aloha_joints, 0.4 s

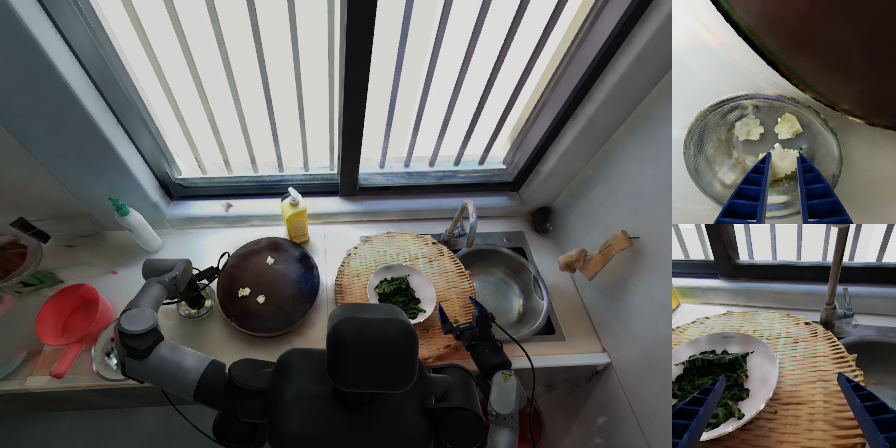R joints 38 -20 -30 -128 81 -40 26, 313 -355 149, 93 24 -28, 25 -97 -1, 102. L joints -54 90 -74 -75 -77 -61 -46, 338 517 41, 1 0 -100, -65 -76 -1, 22. Camera -99 30 1244, 55 1 -84, 2 -100 1
[-0.942, 1.570, -1.284, -1.308, -1.348, -1.069, -0.798, 0.22, 0.667, -0.355, -0.525, -2.230, 1.413, -0.704, 0.457, 1.00]

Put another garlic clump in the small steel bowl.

[-0.934, 1.562, -1.287, -1.299, -1.348, -1.062, -0.795, 0.19, 0.667, -0.355, -0.525, -2.230, 1.413, -0.704, 0.457, 1.00]
